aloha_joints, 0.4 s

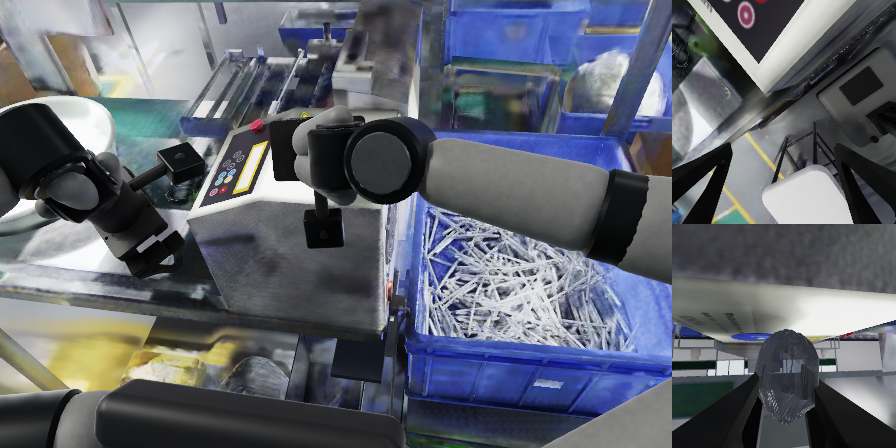R joints -100 53 -60 -134 -37 -15 -69, 386 43 338, 80 15 -58, -18 98 1, 29. L joints -89 98 -50 -142 76 82 -27, 273 253 256, 29 -2 -96, -64 -75 -18, 89. Camera -88 -96 745, 64 19 -75, 18 -98 -9
[-1.560, 1.718, -0.872, -2.487, 1.324, 1.437, -0.476, 0.99, -1.754, 0.927, -1.049, -2.345, -0.652, -0.266, -1.209, 0.32]

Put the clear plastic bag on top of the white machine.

[-1.560, 1.718, -0.872, -2.487, 1.324, 1.437, -0.476, 0.99, -1.754, 0.930, -1.049, -2.345, -0.652, -0.263, -1.209, 0.75]
